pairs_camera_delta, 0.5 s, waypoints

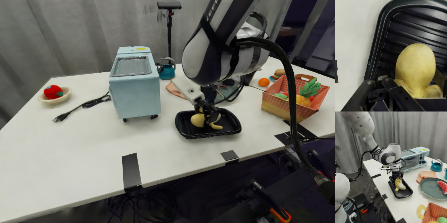R 132 32 533, 3 78 63, -38 -57 73, 60. Camera 407, -2 -78 -62

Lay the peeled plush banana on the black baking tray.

position x=-4 y=+2 z=+9 rotation rx=-0.5 ry=-0.5 rz=-0.1 grip=+17
